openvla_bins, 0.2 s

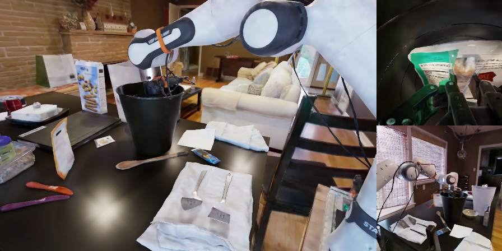R -122 -24 858, 13 93 34, -70 33 -64, 22. Camera 479, 4 -91 -41

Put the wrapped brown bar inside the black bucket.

127 131 129 128 129 128 0
